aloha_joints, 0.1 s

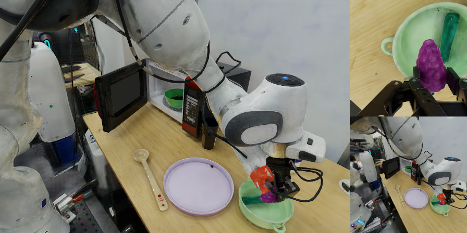R joints -40 23 4 -117 0 153 -4, 528 -390 106, 17 -12 -98, 56 83 0, 42. Camera 58 -473 572, 59 63 -50, 73 -68 1
[-0.707, 0.398, 0.075, -2.035, 0.000, 2.670, -0.072, 0.48]

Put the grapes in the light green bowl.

[-0.703, 0.446, 0.072, -2.030, -0.005, 2.716, -0.069, 0.03]
